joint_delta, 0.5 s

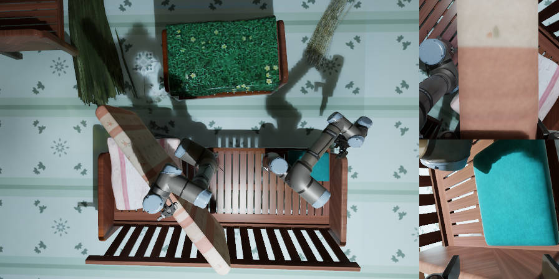R joints -131 -89 -100 -119 73 -111, 91 -598 266, -63 15 -76, 74 -19 -65, 87. L joints 62 -81 -22 -160 86 -66, -63 445 712, -8 11 -99, -60 79 14, 70. Camera 219 167 1898, -2 4 -100, 0 -100 -4

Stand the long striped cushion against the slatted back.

R500500500500500500501 L598503489508505484461
